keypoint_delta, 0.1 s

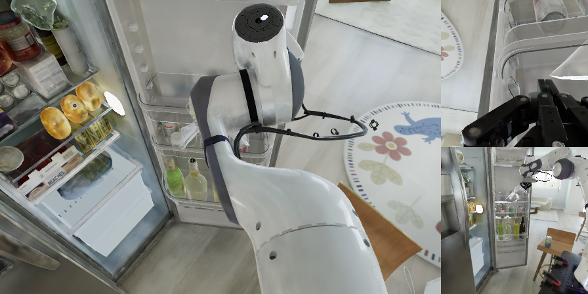R 96 500 556, 13 86 49, -96 -2 28, 4. Camera 1710, 0 79 61, 100 0 0

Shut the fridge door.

R502552534497506489506507487
